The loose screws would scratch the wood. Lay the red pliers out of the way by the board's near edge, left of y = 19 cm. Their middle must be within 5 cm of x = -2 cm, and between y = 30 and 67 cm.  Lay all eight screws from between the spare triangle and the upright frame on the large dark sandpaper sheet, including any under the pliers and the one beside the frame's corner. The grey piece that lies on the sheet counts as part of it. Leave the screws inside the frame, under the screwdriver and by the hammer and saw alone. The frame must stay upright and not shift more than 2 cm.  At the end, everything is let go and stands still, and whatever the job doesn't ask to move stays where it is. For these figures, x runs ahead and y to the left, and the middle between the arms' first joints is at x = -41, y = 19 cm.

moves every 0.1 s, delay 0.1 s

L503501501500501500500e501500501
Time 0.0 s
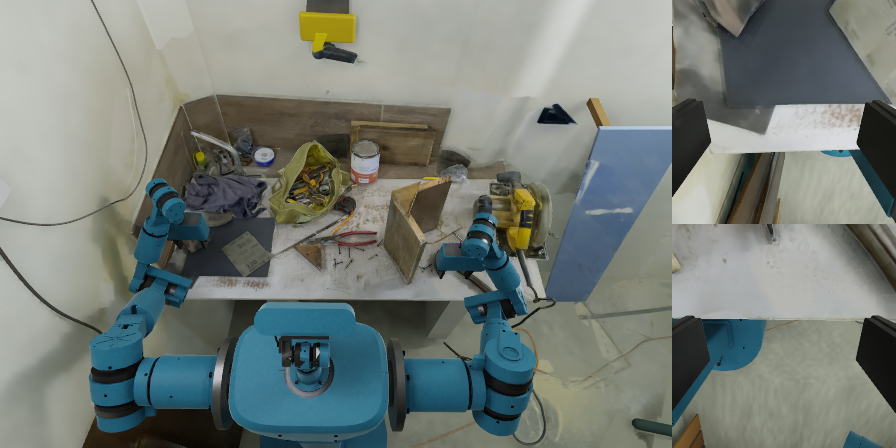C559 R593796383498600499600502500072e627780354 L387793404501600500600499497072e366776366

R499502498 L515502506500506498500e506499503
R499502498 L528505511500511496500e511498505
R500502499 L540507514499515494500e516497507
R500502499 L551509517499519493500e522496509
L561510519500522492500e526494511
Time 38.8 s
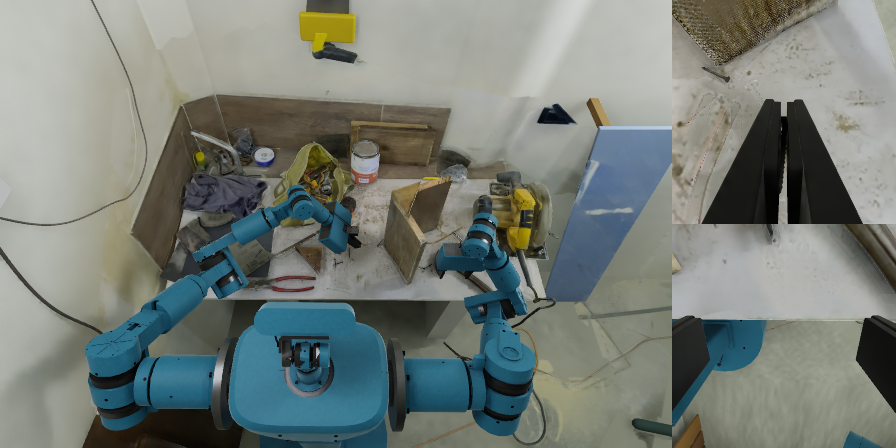C559 R593797383498600499600502500072e627780353 L520801411561579490485499401002e409760377

L484506506500498503498e492504500
L441520519498491509498e469515500
L391534532497482516498e442526496
L354539536497474522498e426531490
L342533529498471523498e423528484
L359521517500474520498e433521482
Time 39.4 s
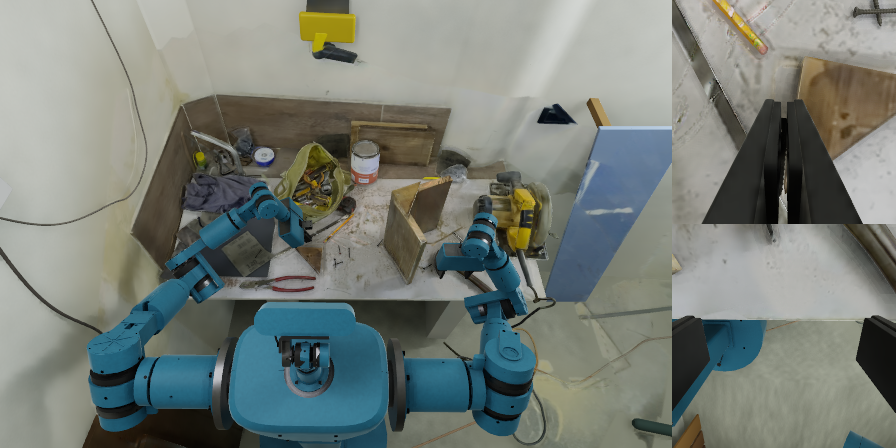C559 R593797383498600499600502500072e627780353 L461816426534594504522496402002e388769375

L407511507500483513498e456512486
L465504502500494504498e483504494
L494501500
hold
hold
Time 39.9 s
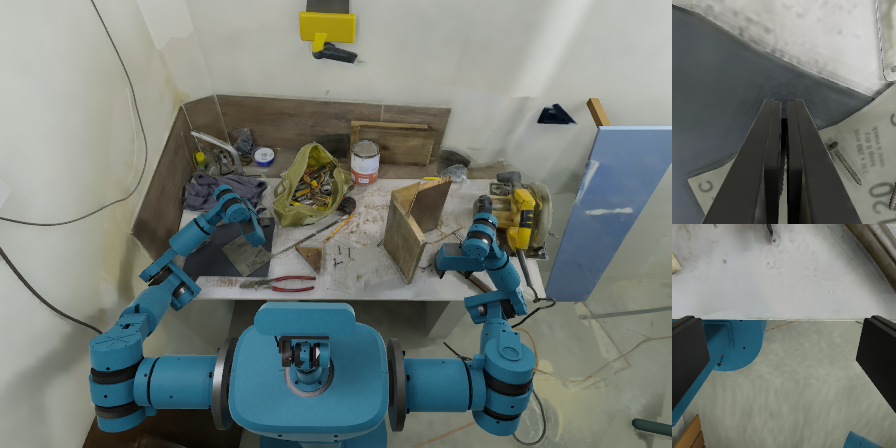C559 R593797383498600499600502500072e627780353 L437819428522597508536500407002e373773370

hold
L500506500
L500512500
L500510500
L500504500500500501514
L500501500500500500512
L500500500500500500505
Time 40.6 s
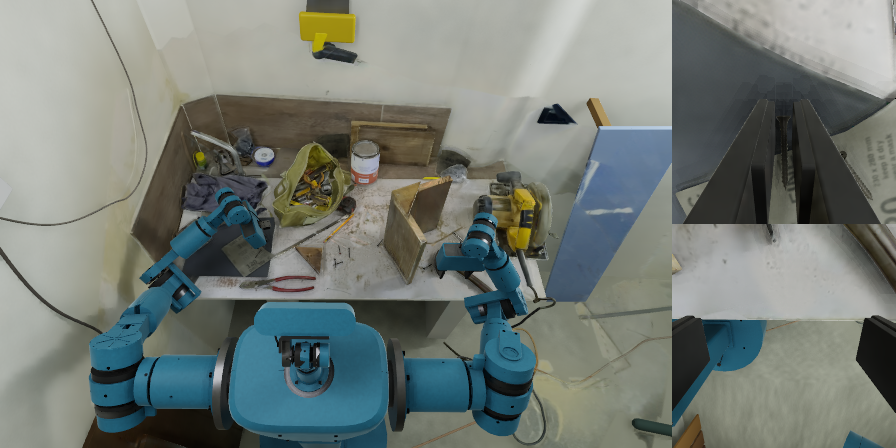C559 R593797383498600499600502500072e627780353 L437822428522597509536500407011e373775369

hold
hold
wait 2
L500493500
L500486500
L507472492500500500513
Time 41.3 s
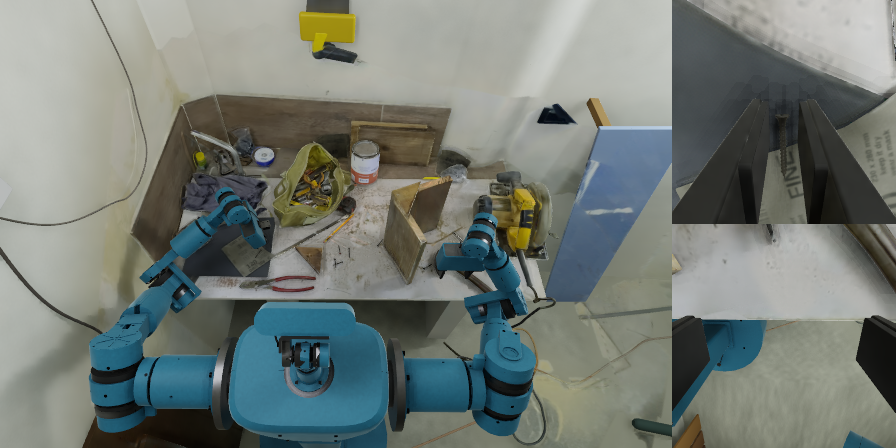C559 R593797383498600499600502500072e627780353 L437820427521597508536500407014e374773370

L514460483500500500513
L516456481501500499505
L516456480
L510474489
L504493499
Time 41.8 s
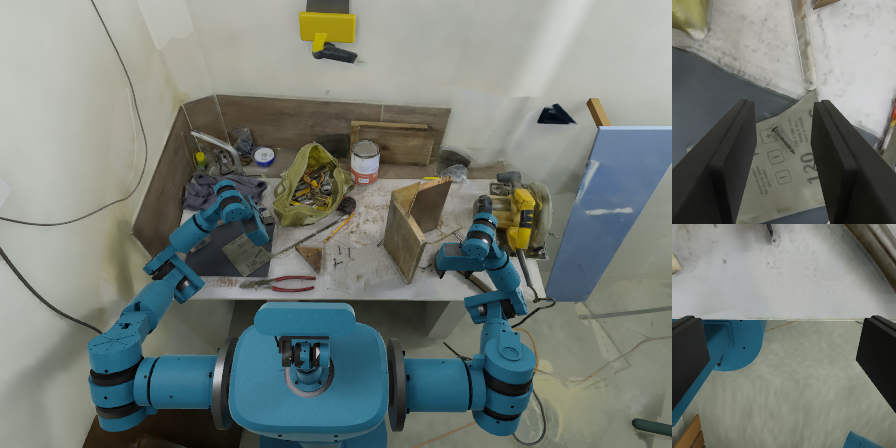C559 R593797383498600499600502500072e627780353 L443801419522597509537500407026e377768374

hold
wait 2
L503502501500499500500e503501500
L512507503500495500500e510504500
L525515506501490499500e519509498
L537521507502486498500e528513496
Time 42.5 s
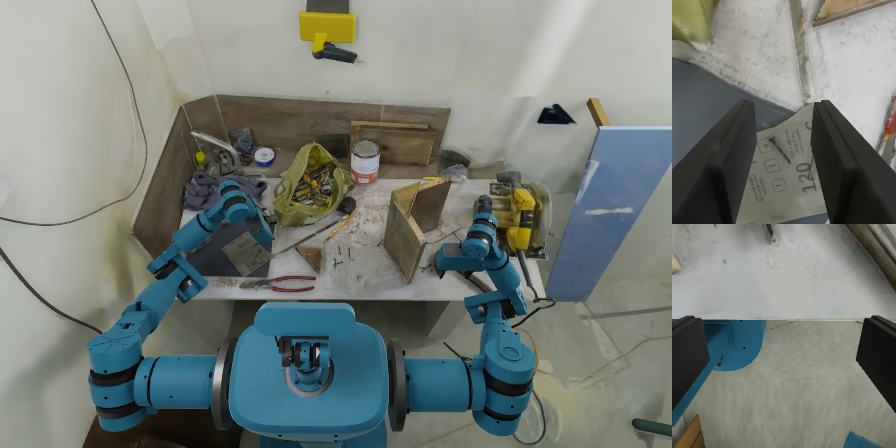C559 R593797383498600499600502500072e627780353 L449803421522597512544501410026e383770374

L547524507502484498500e536515494
L555525506503482497500e543516492
L561524505504481495500e545516489
L565520502505482494500e547515486
L567514499506483493500e548513484
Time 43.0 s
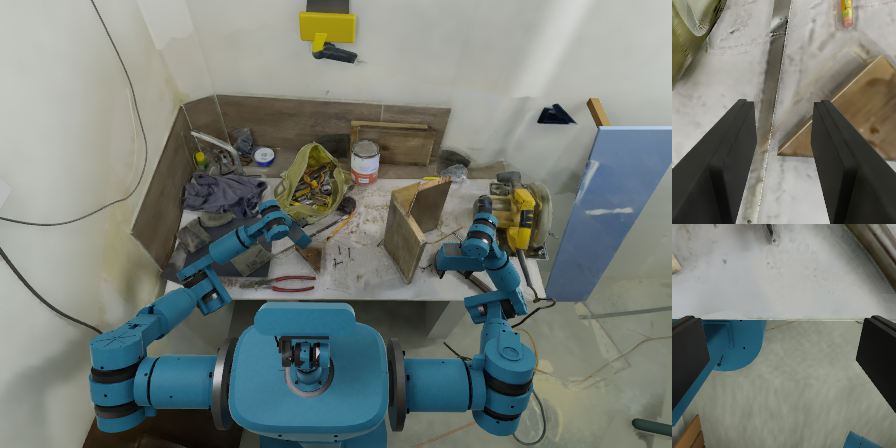C559 R593797383498600499600502500072e627780353 L478815425523594527573502432026e403777369

L567508496507485491500e545510483
L563502494507487491500e541508483
L556497493506489491500e538505484
L548494493505491491500e531503485
L537494494504494493500e523501489
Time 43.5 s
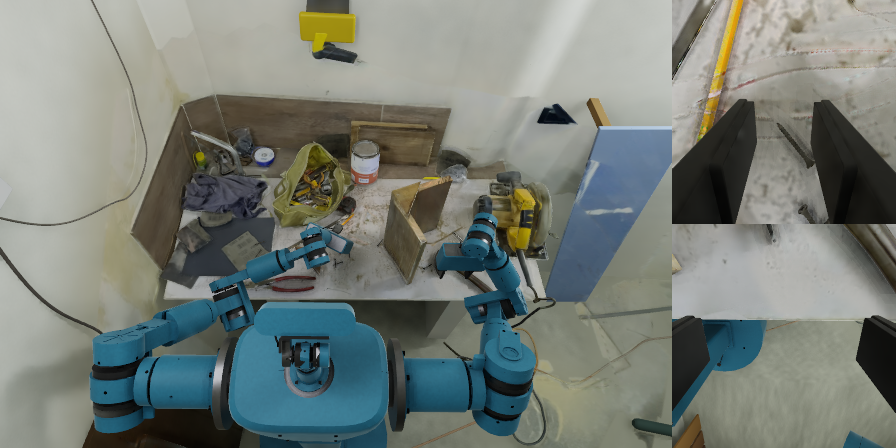C559 R593797383498600499600502500072e627780353 L509816423529585545588495452026e423781362

L522496495502497497500e514500493
L508498497e505500497
hold
hold
hold
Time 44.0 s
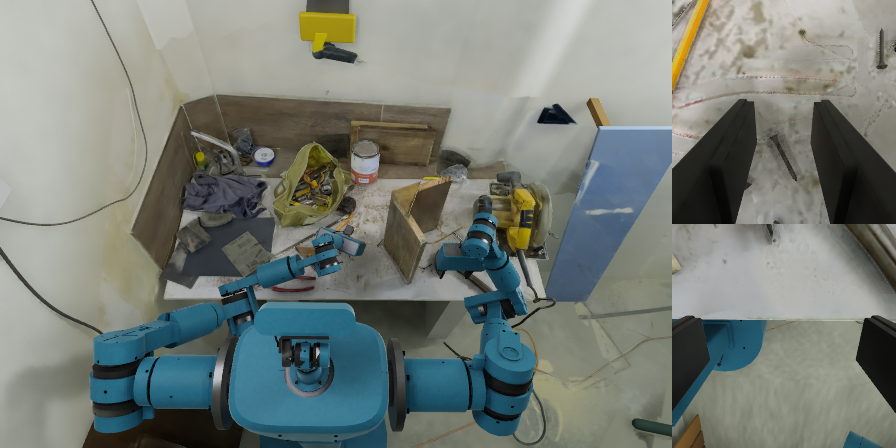C559 R593797383498600499600502500072e627780353 L515815422530583547589494454026e428781359

hold
L499506500
L499512499
L498515499
L498515499e499513489
L498515499e501513488
L500510498
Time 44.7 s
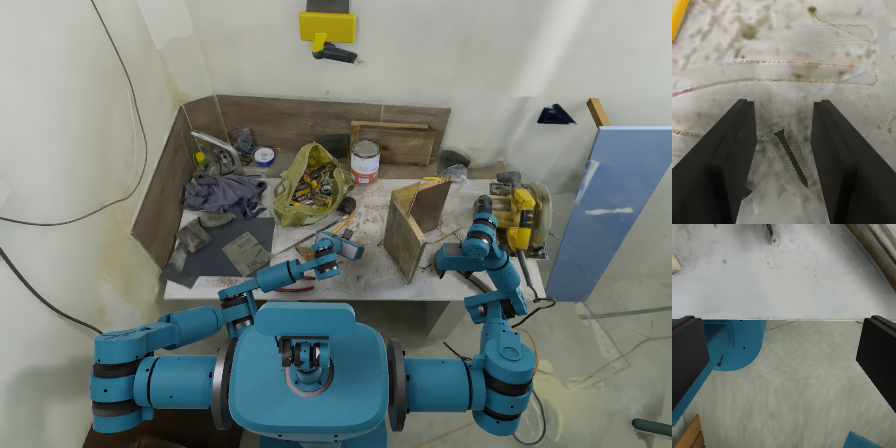C559 R593797383498600499600502500072e627780353 L514822422530583547589494454026e427784356

L500506499
L500506500
L500506500
L500504500e502506493
L499502500500501500473e502506493
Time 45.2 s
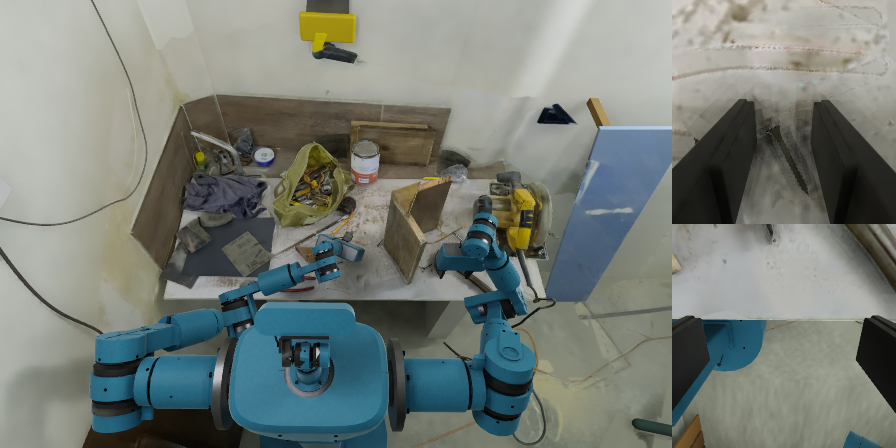C559 R593797383498600499600502500072e627780353 L514824422530583547589494454026e428786354

L500501499500501499473
L500501499500500499485
L500500500500500500494
L500500500500500500494
L500500500500500500494
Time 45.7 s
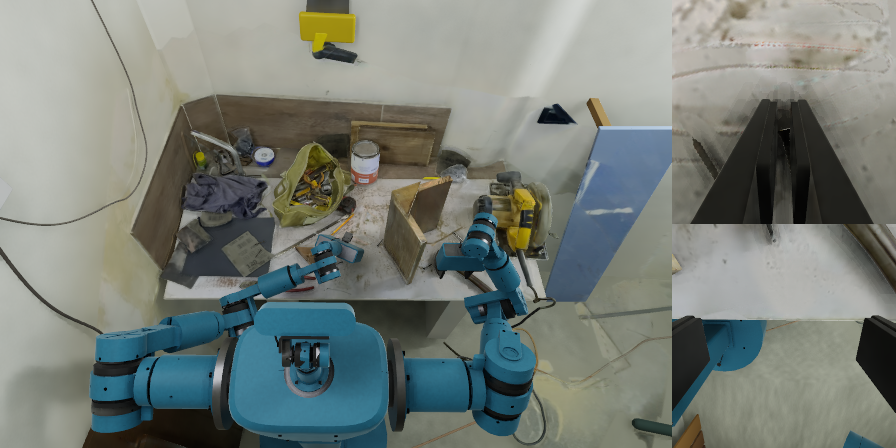C559 R593797383498600499600502500072e627780353 L514824421531583547588493454006e428787354

L496477492
L493453485
L492445484
L492445483
L496468491
L500491499
